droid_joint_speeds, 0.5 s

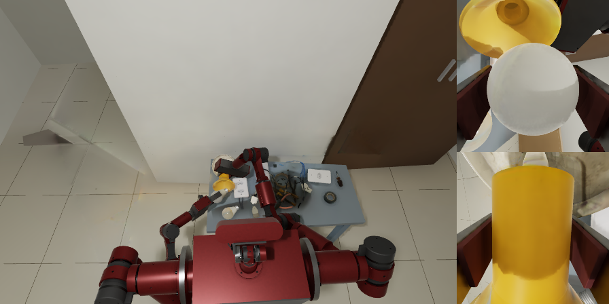R joints 146 -123 -73 -49 -12 89 19, 555 60 109, 18 39 -90, -8 -91 -41, 51. L joints -69 -114 109 -132 -31 65 -20, 414 100 146, 60 -77 -20, -7 -31 95, 57. Camera -166 41 1382, 56 -1 -83, -5 -100 -3

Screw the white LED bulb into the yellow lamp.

[0.08, -0.09, -0.02, -0.03, -0.65, 0.23, 1.27, 0.90, -0.17, -0.02, -0.09, 0.20, -0.05, -0.04, -0.07, 0.82]
